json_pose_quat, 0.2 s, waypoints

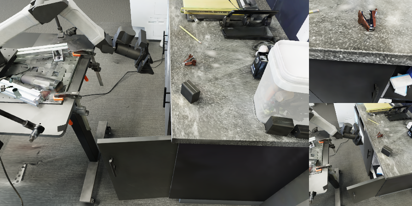R 620 159 -33, 87 13 -47, 15 -99 0, 74. Camera 708 -648 693, -5 63 -78, 100 9 1
{"arm": {"position": [0.620, 0.159, -0.033], "rotation": [0.039, -0.854, -0.065, -0.515], "gripper": 0.074}}

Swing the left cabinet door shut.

{"done": true}
